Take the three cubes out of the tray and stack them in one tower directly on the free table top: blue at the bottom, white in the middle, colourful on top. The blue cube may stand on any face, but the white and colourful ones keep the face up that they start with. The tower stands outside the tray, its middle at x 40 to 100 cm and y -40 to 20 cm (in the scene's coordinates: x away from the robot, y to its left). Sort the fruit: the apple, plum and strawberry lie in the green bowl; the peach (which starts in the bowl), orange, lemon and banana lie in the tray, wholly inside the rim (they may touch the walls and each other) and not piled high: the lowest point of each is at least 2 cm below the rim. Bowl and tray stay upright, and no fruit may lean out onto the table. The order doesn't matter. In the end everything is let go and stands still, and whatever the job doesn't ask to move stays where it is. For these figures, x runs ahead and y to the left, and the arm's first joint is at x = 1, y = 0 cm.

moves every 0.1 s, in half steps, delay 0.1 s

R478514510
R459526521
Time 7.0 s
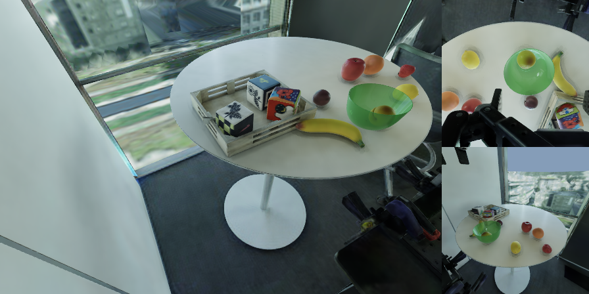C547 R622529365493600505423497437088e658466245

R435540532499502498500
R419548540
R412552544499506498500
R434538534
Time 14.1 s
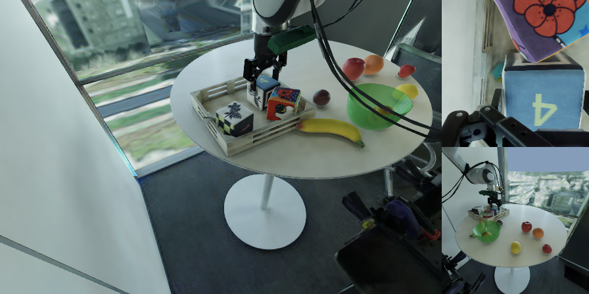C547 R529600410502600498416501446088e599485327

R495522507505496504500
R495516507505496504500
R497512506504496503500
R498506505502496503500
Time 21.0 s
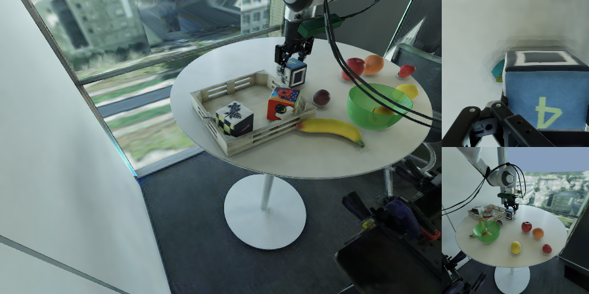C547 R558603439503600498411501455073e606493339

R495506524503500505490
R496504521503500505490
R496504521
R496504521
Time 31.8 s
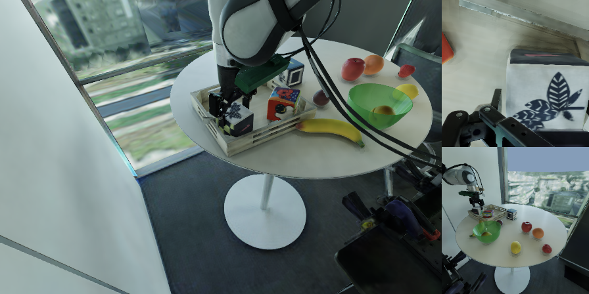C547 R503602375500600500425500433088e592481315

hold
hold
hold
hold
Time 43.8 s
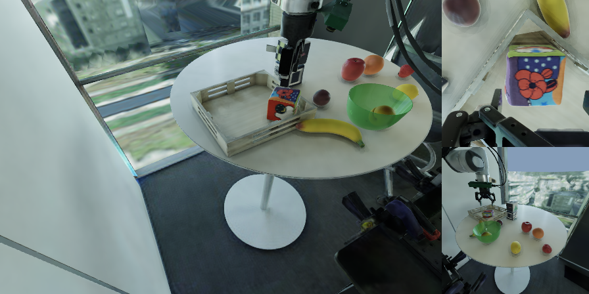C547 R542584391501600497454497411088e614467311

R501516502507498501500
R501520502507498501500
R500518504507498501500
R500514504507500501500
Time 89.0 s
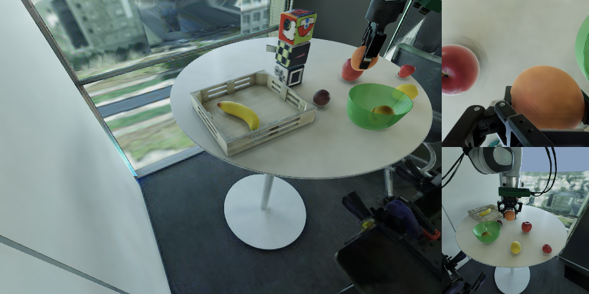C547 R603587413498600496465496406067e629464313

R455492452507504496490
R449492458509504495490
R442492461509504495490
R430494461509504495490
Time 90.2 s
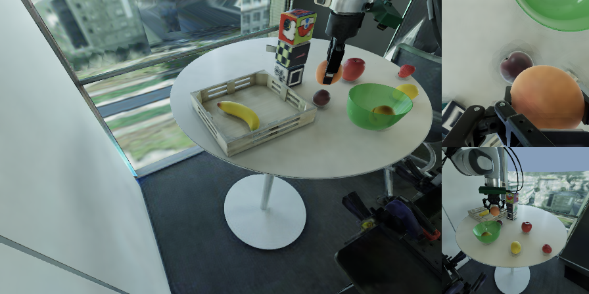C547 R572589399499600496465496406067e622464310

R431506525507504496490
R428506526507504496490
R424506528505504497490
R415506532504504495490
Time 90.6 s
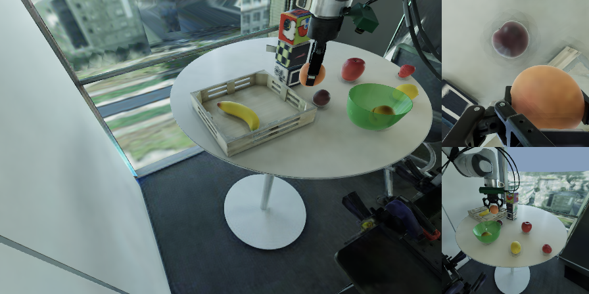C547 R560590401498600498465497406067e618467314

R433504528504504495490
R430510527503504494490
R428514526503504494490
R418518530503504494490
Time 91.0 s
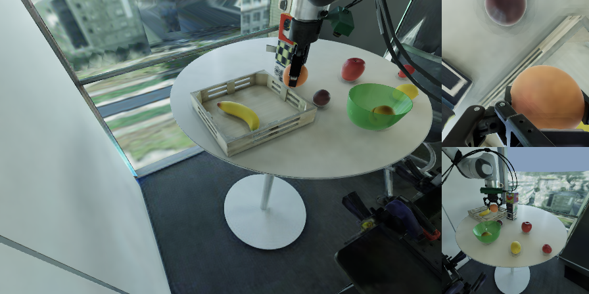C547 R548592404498600498465497406067e613472319

R434514525503504494490
R436526524503504494490
R437536526503504494490
R438540528503504494490
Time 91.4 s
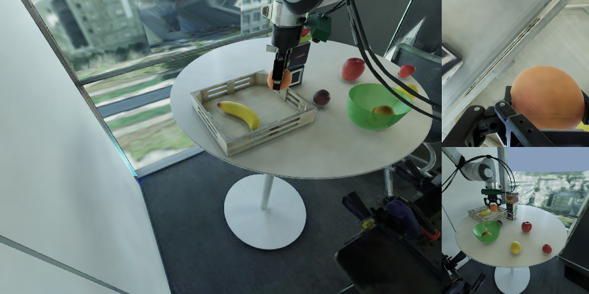C547 R537596406498600498465497406067e607477324

R447534525503504494490
R460536522504502495490
R474534519504502495490
R482530517506504494490
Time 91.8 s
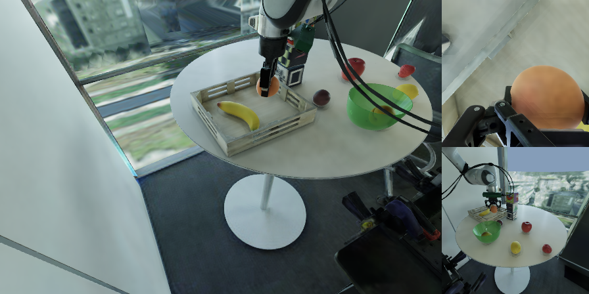C547 R531602407498600497465497406067e603483328

R486526517506504494490
R485520515507504496490
R488510516507502496490
R490508515509502495490
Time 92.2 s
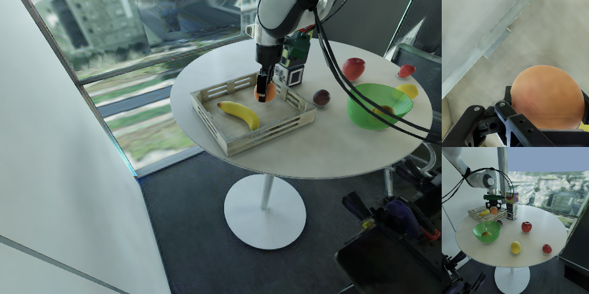C547 R529607407499600496465496407067e601486330

R493508516510502497490
R493512513510504497490
R493514513508504498490
R495512512508504498490
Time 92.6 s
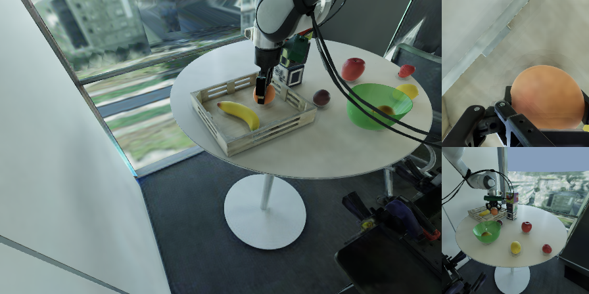C547 R529609407499600496465496407067e600487331

R496506514508502498490
R494500515510502497490
R496500514510502497490
R496500514510502497490
R496500514508504498490
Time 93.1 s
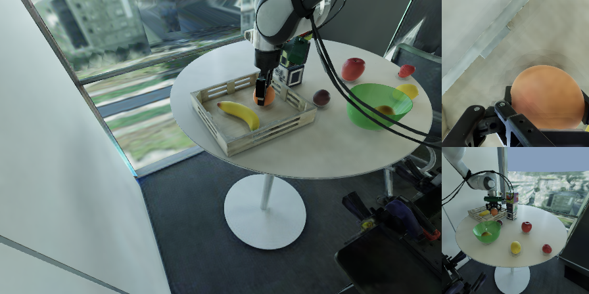C547 R529610408499600496465496407067e600488331

R497500511507502496490
R499500507
R500500504
hold
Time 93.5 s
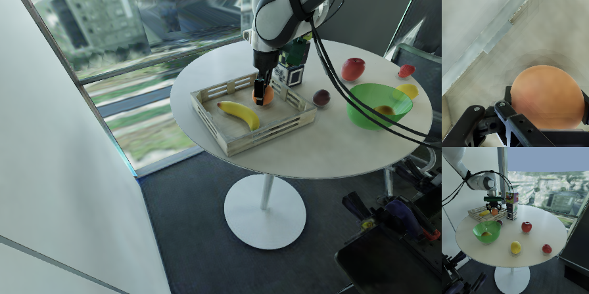C547 R528610409500600499464500407067e599488331

hold
hold
hold
hold
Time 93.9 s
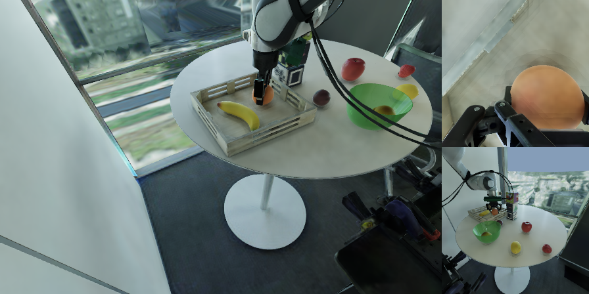C547 R528610409501600500464500407067e599488331

hold
hold
R500500500498500501520
R500500500498500501520
R500500500498500501520
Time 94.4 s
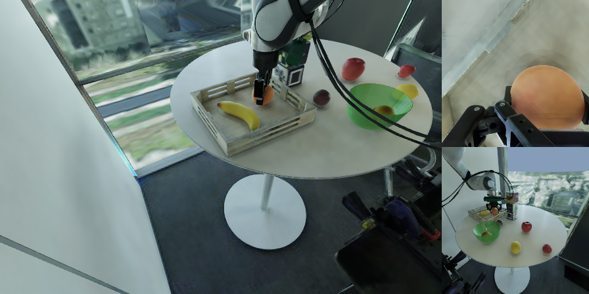C547 R528610409501600500464500407071e599488331

R500500500498500501513
hold
hold
hold
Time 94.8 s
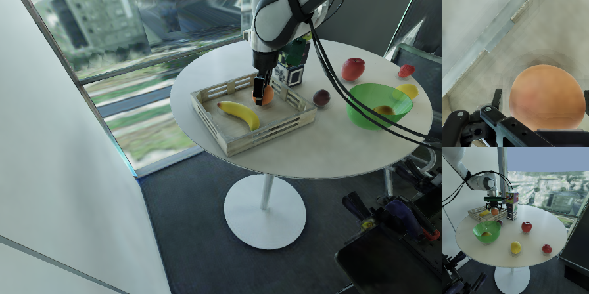C547 R528610409501600500464500407087e599488331

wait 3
R500498496
R498498497
R498472497
R500444496
R524416486498504501500
R550394475500508500500
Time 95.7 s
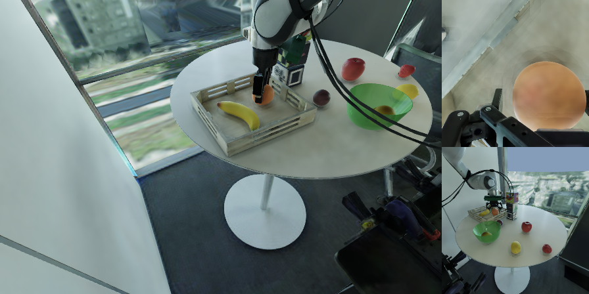C547 R528608410500600500463500407087e600487330

R578406463500512500500
R600428449499512498500
R613454439499514498500
R592474444499510498500
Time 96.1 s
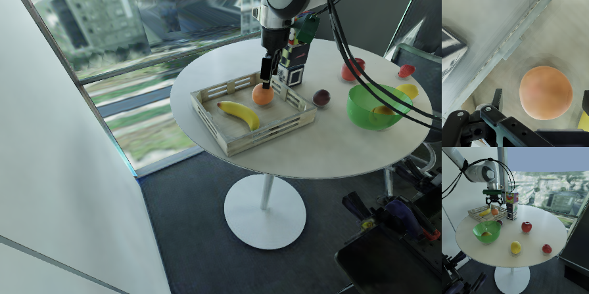C547 R535596409500600500459500409087e605480326

R591484445500512500500
R592488447503512501500
R602490448503514501500
R583490456504512503500
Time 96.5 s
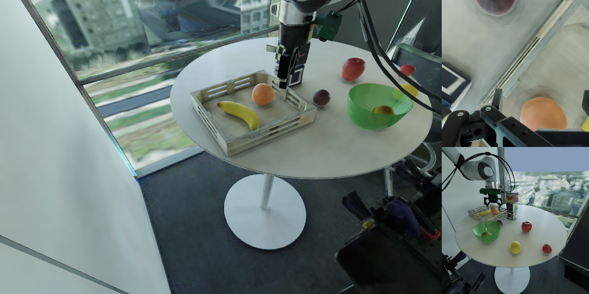C547 R547594404501600498454499411087e611473321

R588486456505512502500
R590486457505512502500
R602486453505512502500
R582486459504510503500
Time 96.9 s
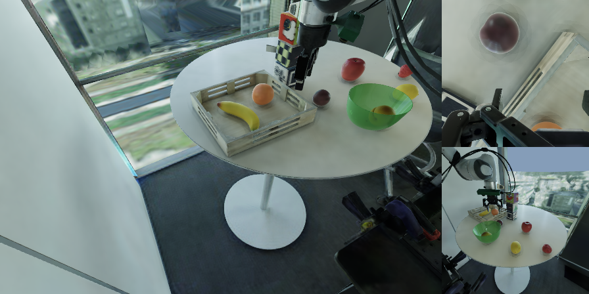C547 R558594400502600498450499414087e616469316

R586486461504510503500
R590486464505510504500
R601488464506512503500
R584488469506508503500
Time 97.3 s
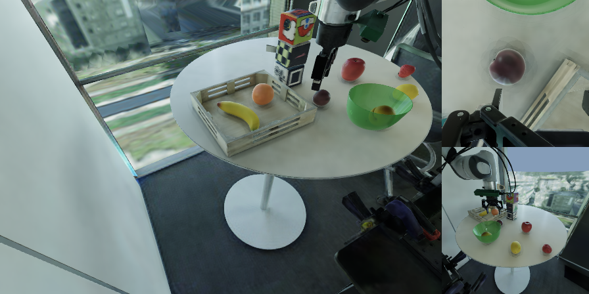C547 R570593397502600497445499417087e620465311

R586488470505508502500
R587486472504508503500
R598488475504510503500
R580488479505508504500
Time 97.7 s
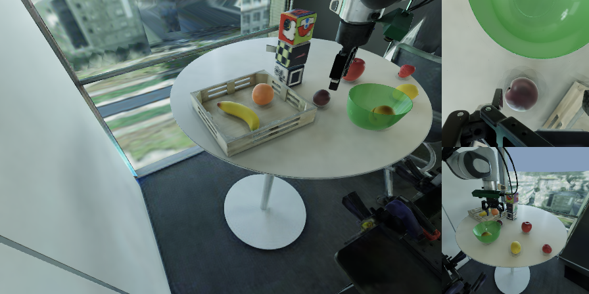C547 R582592396502600497440499420087e624462307

R582488482505508504500
R585488485506510503500
R595490486506510503500
R577490487506508503500
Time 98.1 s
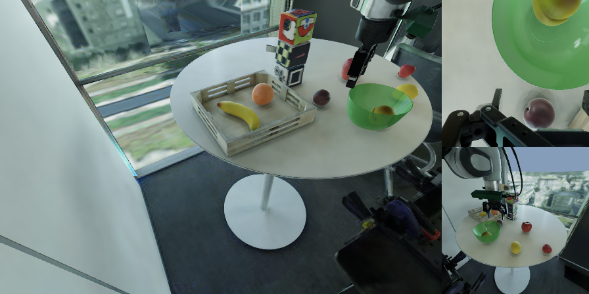C547 R594592396502600497436499423087e628461304

R579490490505508502500
R581490494504508503500
R590490498504510503500
R575492495504508503500
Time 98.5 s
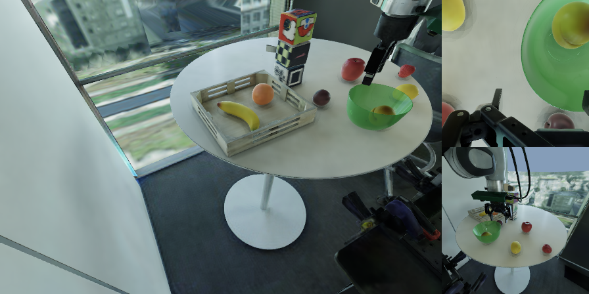C547 R605591397501600498432499426087e631460302

R576492497504508503500
R577492498504508503500
R588490501504510503500
R570492498504508503500
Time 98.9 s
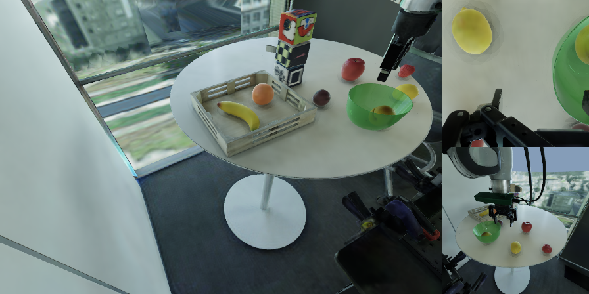C547 R617591399501600498429499430087e633460303

R572490501504508503500
R571490504504508503500
R575490507504508503500
R566490507504508503500
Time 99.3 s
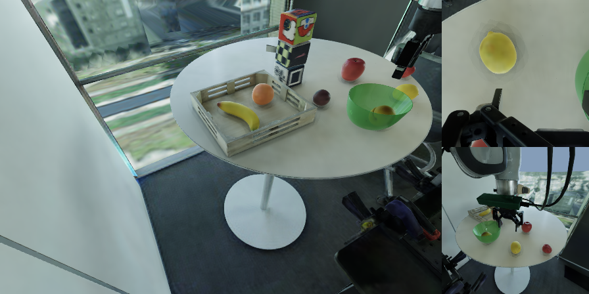C547 R630590401501600498425500434087e636460303

R557496507504506503500
R545502507504506503500
R538506506
R532508508
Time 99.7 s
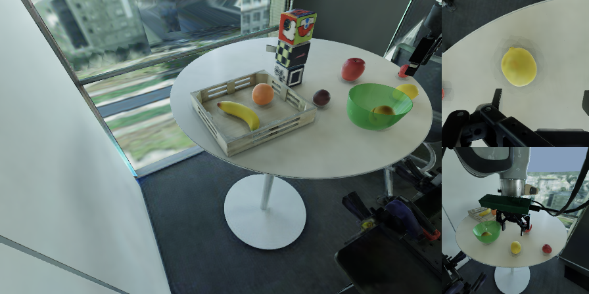C547 R637590402501600498423500436087e637460303

R527510508
R520508507
R516512507503502501500
R514516508
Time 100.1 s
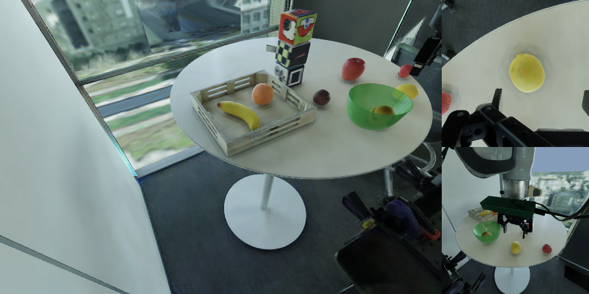C547 R641591402500600498422499437087e637460304

R514520508
R516522507
R513518507
R510512506
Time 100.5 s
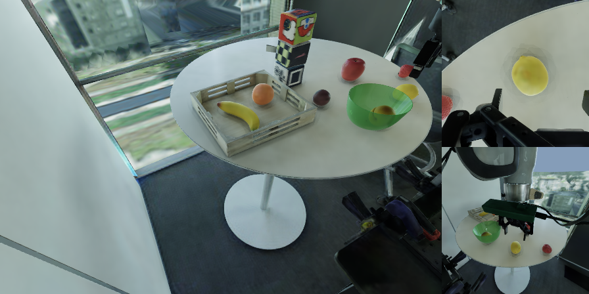C547 R642593403500600498422499437087e637461306

R508506507
R507502505
R507502505
R505502502
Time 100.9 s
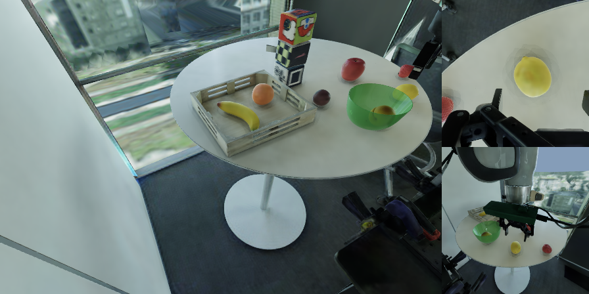C547 R643594404500600499422499437087e637461307

hold
hold
R498502497
R497502495
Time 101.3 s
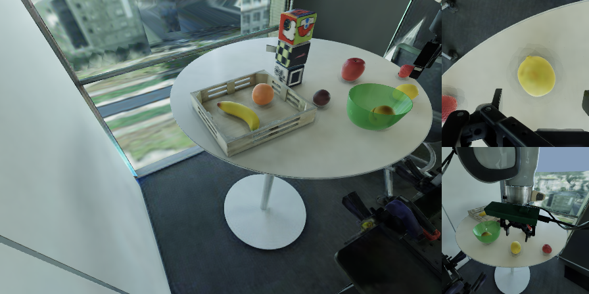C547 R643594404500600499422500437087e637461307

R497502495
R497500495
R498500497
hold
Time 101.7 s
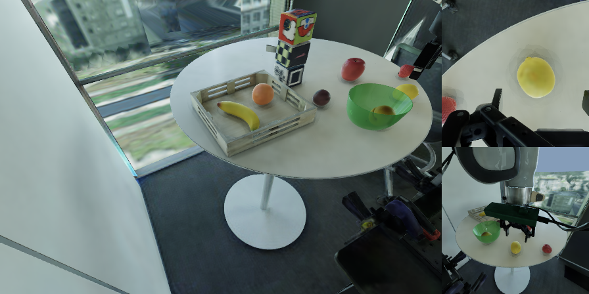C547 R643594404500600499422500437087e637461307

hold
R497496499
R497496499
R497496499
R497496499
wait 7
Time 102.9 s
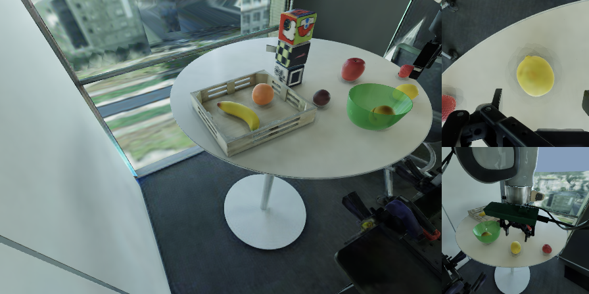C547 R643594404500600500422500437087e637461307

hold
R500524500
R497548504
R498566505
R500576509
R501574511
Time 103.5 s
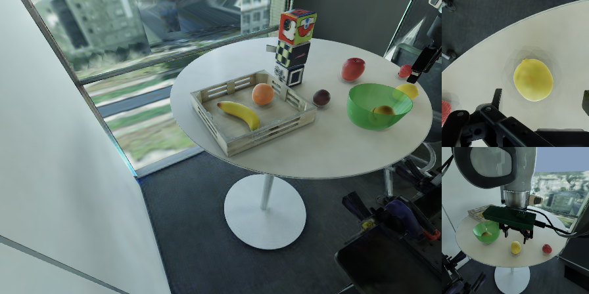C547 R642598403499600500422499438087e637462308

R501564513
R501552513
R499544514
R497536515
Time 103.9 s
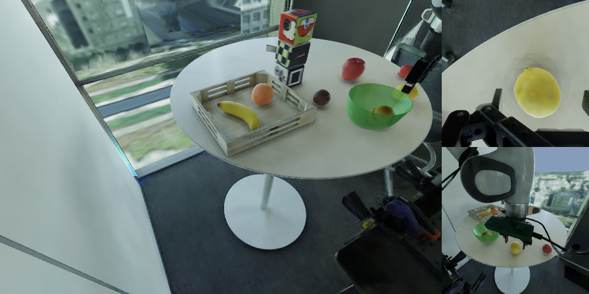C547 R643606403500600499421499438087e636464314

R496528514
R496528514
R498528513
R497532511
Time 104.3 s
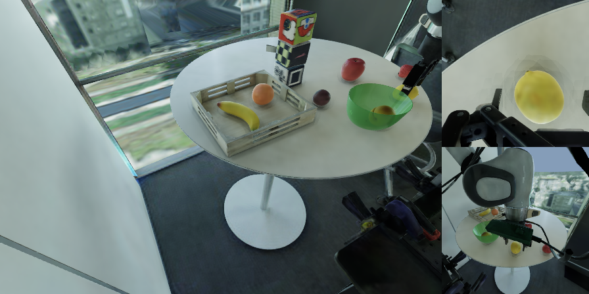C547 R643608403500600499421500438087e635465316

R497530511
R499526510
R499522510
R500518512
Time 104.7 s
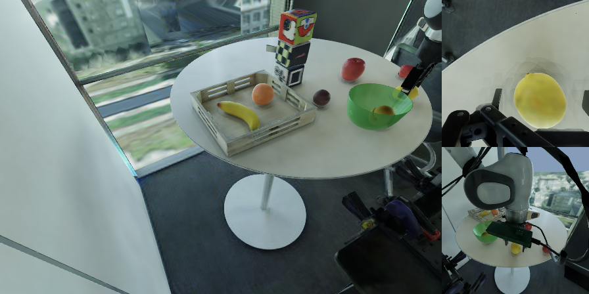C547 R643610403500600499421500438087e635466317

R498516513
R498514513
R499514510
R501510511
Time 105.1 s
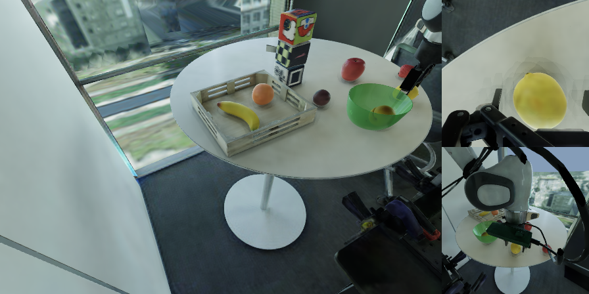C547 R642611403500600500422500438087e635466318

R503504510
R505500509
R503498505
hold
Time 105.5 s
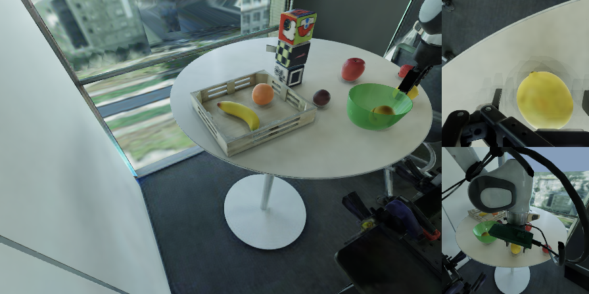C547 R643612404500600500422500437087e635467319

R498498497
R498498497
R498498497
R498498497
R500498496
R500498496
R500498496
R500498496
R500498496
R500498496
R498498497
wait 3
R499498498500500500460
